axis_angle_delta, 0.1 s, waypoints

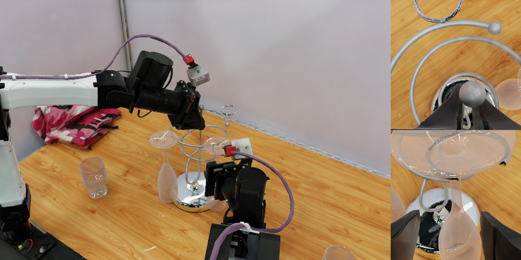R 335 -90 180, 65 76 -3, 76 -65 -5, 52. L 391 -5 260, 71 -55 -44, -61 -79 -1, 6. Camera -237 -397 820, 66 43 -62, 55 -84 0

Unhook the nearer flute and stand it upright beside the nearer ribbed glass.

right position: 2.3 1.6 0.5; rotation: -0.46 -0.68 -0.57 2.8; gripper: 5.1
left position: 0.0 -0.1 0.0; rotation: -0.69 -0.01 -0.73 0.4; gripper: 0.0
